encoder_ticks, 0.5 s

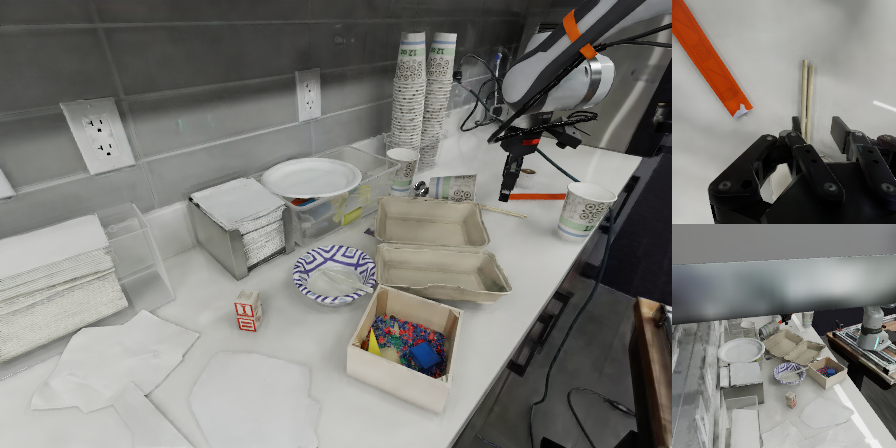R joints 1 15 -39 -129 13 140 -53, 422 -333 54, -2 0 -100, -8 100 0, 38. Camera 388 501 432, 45 -71 -54, -84 -54 0
2058,2218,1602,583,2198,3646,1445,38

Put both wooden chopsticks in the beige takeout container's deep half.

2048,2221,1612,589,2210,3651,1434,38
